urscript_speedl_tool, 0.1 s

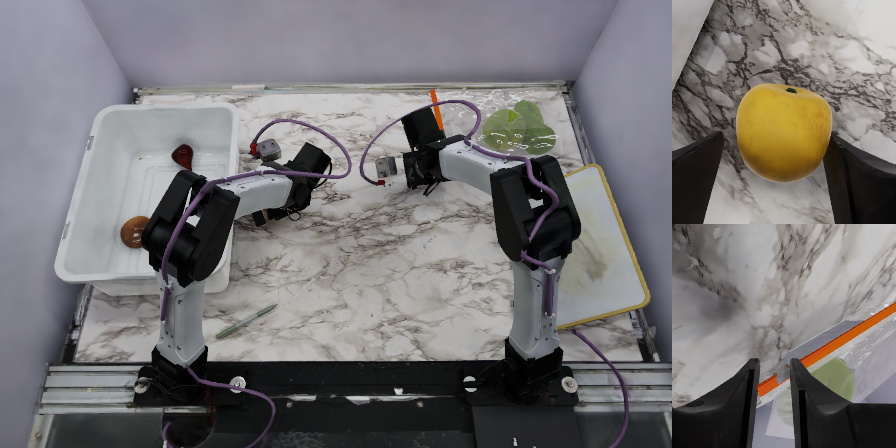R 223 914 669, 10 85 51, -17 -49 85, 25. L -160 942 583, -44 72 53, 85 14 51, 74. Camera 970, -1 87 50, 100 2 0

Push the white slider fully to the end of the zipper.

speedl(in_tool([0.002, 0.001, -0.004, 0.00, 0.00, 0.00]), a=5) # right
rq_move(212) # right
speedl(in_tool([0.000, 0.000, 0.000, 0.00, 0.00, 0.00]), a=5) # left
rq_move(47) # left
